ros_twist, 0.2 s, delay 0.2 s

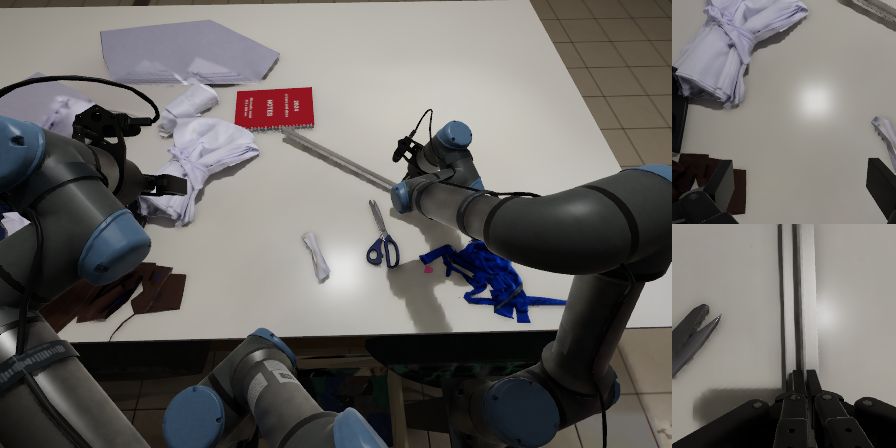R 641 -184 41, 20 26 -95, 83 -56 2, 4. L 376 364 415, 47 -2 -88, -1 -100 1, 88. Camera -4 41 949, 49 -1 -87, -3 -100 0

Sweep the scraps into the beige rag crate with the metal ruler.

right_twist: {linear: {x: 0.022, y: -0.037, z: -0.002}, angular: {x: 0.00, y: 0.00, z: -0.11}}
right_gripper: {position: 0.000}
left_twist: {linear: {x: 0.000, y: 0.000, z: 0.000}, angular: {x: 0.00, y: 0.00, z: 0.00}}
left_gripper: {position: 0.088}
